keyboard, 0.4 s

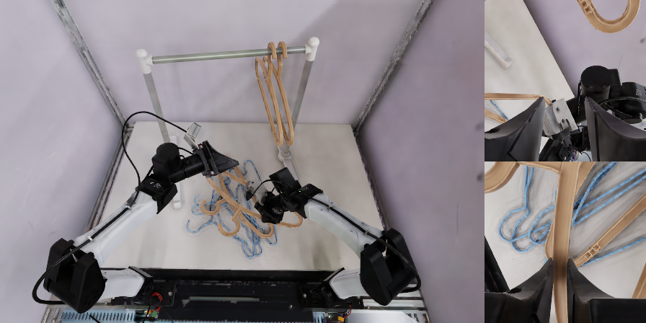R 87 843 348, -58 81 12, 34 10 94, 12. L -24 636 438, 86 8 51, 35 -81 -46, 40. Camera 958, 1 82 57, 100 -1 0

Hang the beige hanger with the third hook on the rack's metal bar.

R> d5 r11 s34 i2 q16 l2 x12 L> a34 f29 s20 i8 e10 j10
